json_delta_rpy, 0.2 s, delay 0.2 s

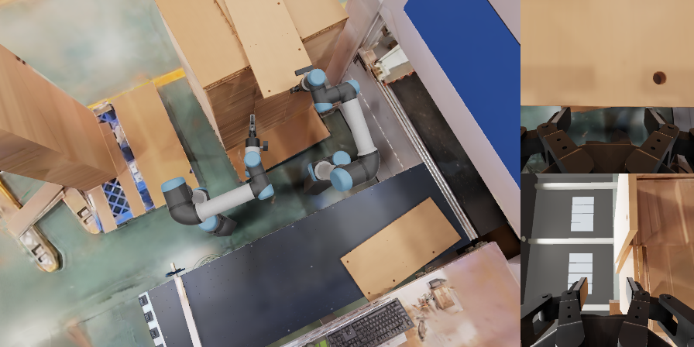R -346 9 533, -91 41 0, 0 -1 -100, 44. L -422 335 481, -33 2 -94, 7 100 0, 85. Camera 196 -194 1941, -18 8 -98, 42 91 0

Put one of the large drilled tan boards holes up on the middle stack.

{"right": {"position": {"x": 0.0, "y": 1.6, "z": -0.8}}, "left": {"position": {"x": -11.8, "y": 2.8, "z": 0.0}, "rotation": {"roll": 0.1, "pitch": 0.4, "yaw": 0.7}}}
